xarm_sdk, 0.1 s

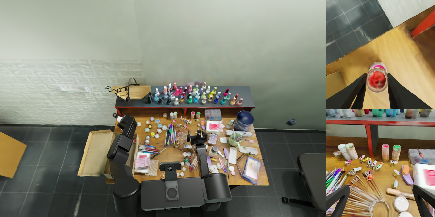R 447 -225 124, 93 1 -37, 1 -100 -1, 99. L 580 344 72, 26 40 -88, 83 -56 -1, 33. Camera -109 28 1403, 52 -2 -85, -6 -100 -2
right.set_servo_cartesian([446.8, -225.1, 124.1, -179.1, -68.5, -0.4])
right.set_gripper_position(843)
left.set_servo_cartesian([579.8, 343.7, 71.5, -179.2, -28.8, 55.5])
left.set_gripper_position(278)

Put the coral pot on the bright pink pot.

left.set_servo_cartesian([584.0, 348.1, 71.8, -180.1, -29.4, 56.2])
left.set_gripper_position(169)
